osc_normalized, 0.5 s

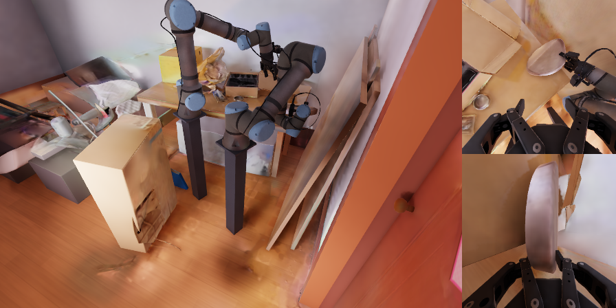R 606 -260 778, 77 42 -47, 42 22 88, 53. L 443 -73 1007, 24 -15 -96, -23 -97 9, 88. Camera -721 -981 1541, 53 58 -62, 74 -67 0

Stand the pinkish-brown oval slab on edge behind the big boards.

[0.001, -0.001, 0.401, 0.000, -0.006, 0.000, 1.00, 0.000, 0.000, 0.000, 0.000, 0.000, 0.000, -1.00]
